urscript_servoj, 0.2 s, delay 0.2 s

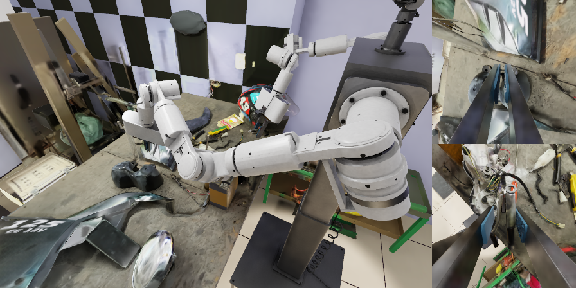R joints -17 92 20 -98 61 94 38, 333 -18 147, 22 30 -93, 79 -61 -1, 29. L joints -148 -84 131 -62 -35 82 38, 677 303 144, 38 -18 -91, -89 -35 -30, 6. Camera 87 747 696, 41 -67 -62, -86 -51 0
servoj([-0.2968, 1.6110, 0.3419, -1.7067, 1.0589, 1.6493, 0.6717]) # right
rq_move(176) # right
servoj([-2.5844, -1.4651, 2.2824, -1.0891, -0.6073, 1.4393, 0.6635]) # left
rq_move(239) # left

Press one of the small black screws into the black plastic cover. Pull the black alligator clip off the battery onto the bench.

servoj([-0.3725, 1.5070, 0.2765, -1.5921, 1.0827, 1.6377, 0.5385]) # right
rq_move(255) # right
servoj([-2.5531, -1.3907, 2.0204, -0.9885, -0.6548, 1.2173, 0.4474]) # left
rq_move(251) # left
